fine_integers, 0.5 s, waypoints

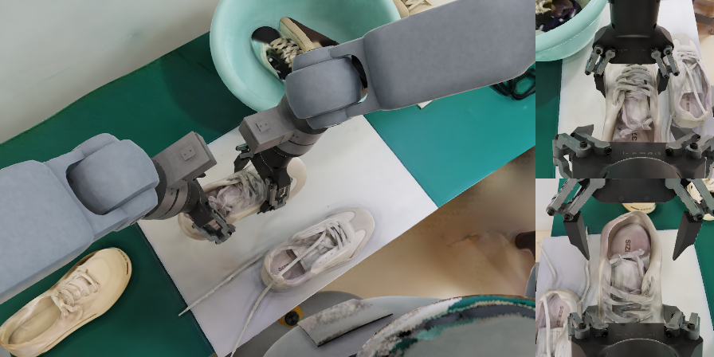R 352 12 136, -7 41 -91, 99 14 -1, 79. L 344 64 177, 5 -34 -94, -99 -14 0, 102. Camera 126 66 952, 28 -11 -95, -37 -93 0
35176,1227,13617,-18265,-21042,-3871,7923,34371,6440,17690,21855,-18892,3787,10237

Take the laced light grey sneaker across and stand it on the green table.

33997,-7179,13537,-18617,-20959,-3934,3932,33006,17214,19824,22767,-18439,3661,10320
